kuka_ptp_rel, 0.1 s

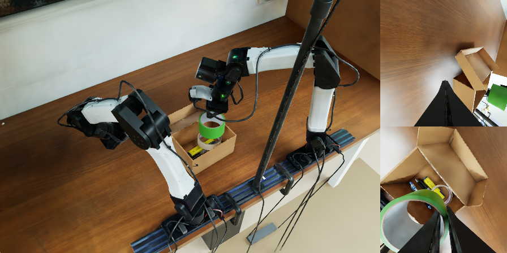R joints 48 99 82 -57 -2 -9, 252 34 158, 15 23 -96, 82 -57 -1, 12. L joints 26 115 83 -66 38 24, 355 308 99, 17 -60 -78, 4 -79 61, 0. Camera -395 496 1045, 55 -32 -77, -50 -86 0

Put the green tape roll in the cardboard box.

R: PTP_REL {A1 0.37, A2 0.46, A3 0.31, A4 0.15, A5 0.12, A6 0.27}
R: GRIP(0.0)
